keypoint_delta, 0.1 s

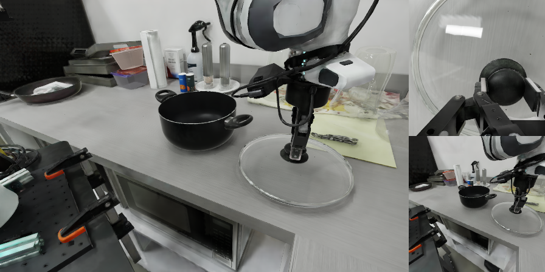R 188 280 364, 2 100 0, 37 -1 93, 45. Camera 359, -3 54 84, 100 6 0

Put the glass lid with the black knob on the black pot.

R542476486513499536481501462
